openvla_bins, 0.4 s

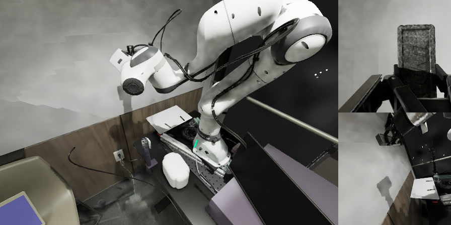R -190 -291 716, -21 -61 76, -2 78 62, 50. Camera 732, 0 -79 -61

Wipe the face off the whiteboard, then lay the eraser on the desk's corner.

132 164 140 87 147 159 29
